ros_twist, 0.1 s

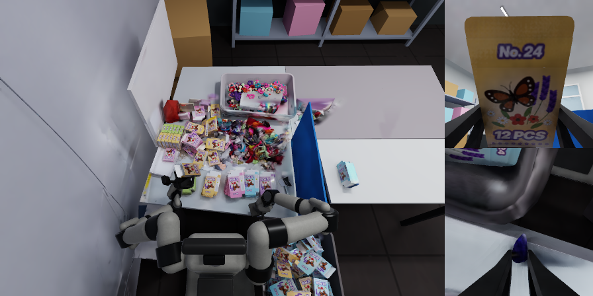R 253 -211 12, 0 0 -100, -25 97 0, 15. L 376 134 289, 20 -57 80, -94 -35 -1, 64. Camera -86 -30 1300, 50 1 -86, 1 -100 -1

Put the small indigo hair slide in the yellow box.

right_twist: {linear: {x: 0.014, y: 0.006, z: 0.039}, angular: {x: 0.00, y: 0.00, z: 0.00}}
right_gripper: {position: 0.008}
left_twist: {linear: {x: 0.000, y: 0.000, z: 0.000}, angular: {x: 0.00, y: 0.00, z: 0.00}}
left_gripper: {position: 0.053}
